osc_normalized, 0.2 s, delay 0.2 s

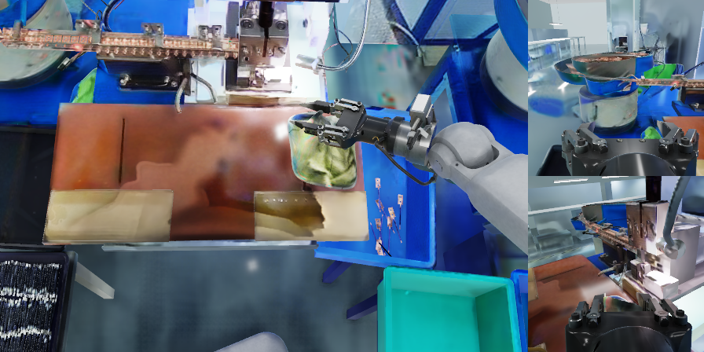R 527 -347 100, 68 66 -33, 67 -74 -9, 44. L 534 307 158, 92 -29 -26, -31 -95 -1, 88. Camera 146 -63 866, 34 -20 -92, -37 -93 7

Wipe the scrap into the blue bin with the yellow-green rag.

[0.025, 0.045, -0.036, -0.015, 0.013, -0.009, 0.14, 0.000, 0.000, 0.000, 0.000, 0.000, 0.000, -1.00]
